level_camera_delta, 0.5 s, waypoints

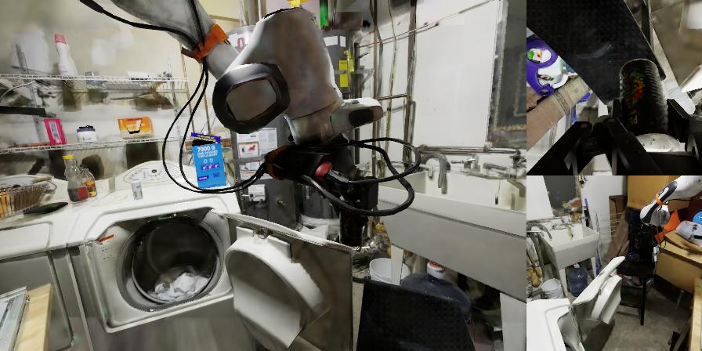R 155 156 385, 36 91 20, -46 -2 89, 42. Camera 254, -1 17 99, 100 8 0

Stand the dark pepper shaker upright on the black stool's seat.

R597654472498526498460
